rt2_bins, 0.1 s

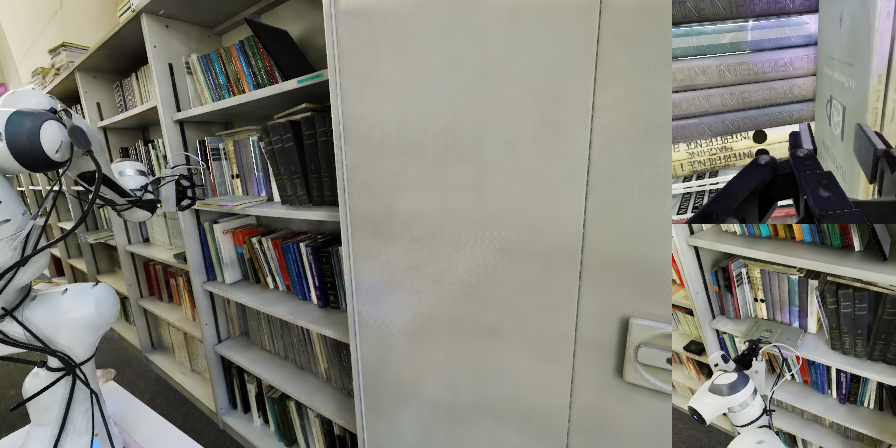R 560 289 505, 99 -4 -14, -14 1 -99, 33. Camera -131 -813 611, 79 58 -21, 58 -81 -8

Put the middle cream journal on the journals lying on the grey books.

0 129 128 123 128 124 127 160
